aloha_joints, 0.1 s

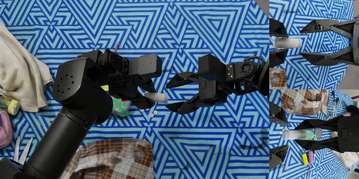R joints -41 -57 53 -112 -40 36 33, 452 -91 129, 23 70 -68, 95 -32 0, 50. L joints -51 18 -55 -80 -12 29 -82, 466 -49 114, -18 -52 -84, -95 32 0, 27. Camera 160 86 1098, 33 -9 -94, -27 -96 0
[-0.898, 0.306, -0.955, -1.396, -0.204, 0.505, -1.424, 0.29, -0.709, -0.989, 0.932, -1.948, -0.696, 0.627, 0.577, 0.54]

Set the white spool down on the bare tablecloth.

[-0.898, 0.306, -0.955, -1.396, -0.204, 0.505, -1.424, 0.17, -0.710, -0.969, 0.942, -1.934, -0.684, 0.631, 0.571, 0.52]
